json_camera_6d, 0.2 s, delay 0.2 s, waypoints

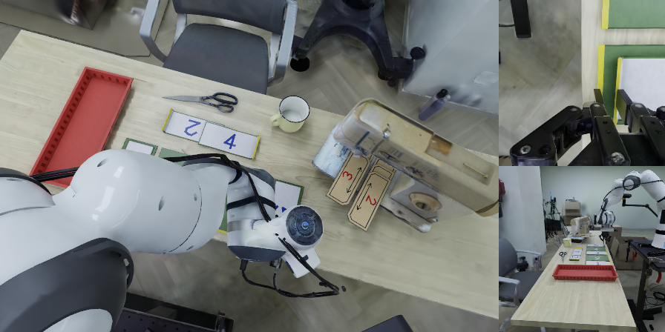R 75 218 855, -7 33 94, 26 -90 34, 22. Camera 910, 6 -33 -94
{"arm": {"position": [0.075, 0.218, 0.855], "rotation": [-0.963, -0.270, 0.023, 0.261, -0.904, 0.339], "gripper": 0.022}}

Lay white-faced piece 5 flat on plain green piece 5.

{"arm": {"position": [0.071, 0.229, 0.863], "rotation": [-0.963, -0.270, 0.024, 0.262, -0.902, 0.344], "gripper": 0.022}}
